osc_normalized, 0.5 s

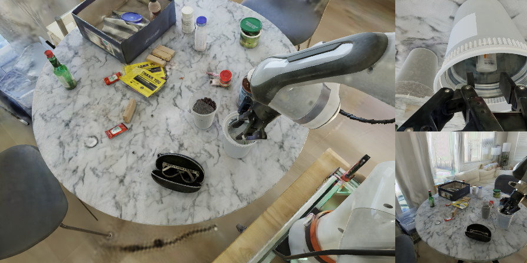R 361 -44 121, 24 40 -89, -86 51 -1, 38. Camera 163 288 844, 34 -29 -89, -65 -76 0

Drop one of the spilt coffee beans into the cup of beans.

[-0.001, -0.001, 0.147, 0.008, -0.004, 0.001, 0.14]
